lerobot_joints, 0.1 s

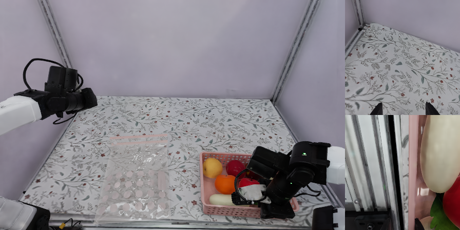R joints 57 62 38 -63 -6 -29, 67 -255 82, -5 12 -99, 100 -6 -6, 24. L joints -13 77 62 -21 -13 -27, 401 341 248, 82 2 -57, 20 -95 25, 47. Camera -181 6 668, 76 2 -64, 2 -100 -1
{"right_j1.pos": 57.5, "right_j2.pos": 61.7, "right_j3.pos": 38.4, "right_j4.pos": -62.9, "right_j5.pos": -6.4, "right_j6.pos": -28.7, "right_grip.pos": 27, "left_j1.pos": -13.1, "left_j2.pos": 77.1, "left_j3.pos": 62.0, "left_j4.pos": -21.2, "left_j5.pos": -12.5, "left_j6.pos": -27.2, "left_grip.pos": 52}

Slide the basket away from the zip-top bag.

{"right_j1.pos": 56.2, "right_j2.pos": 55.0, "right_j3.pos": 44.6, "right_j4.pos": -63.2, "right_j5.pos": -5.1, "right_j6.pos": -28.9, "right_grip.pos": 27, "left_j1.pos": -10.3, "left_j2.pos": 79.3, "left_j3.pos": 58.9, "left_j4.pos": -15.8, "left_j5.pos": -5.0, "left_j6.pos": -28.6, "left_grip.pos": 28}
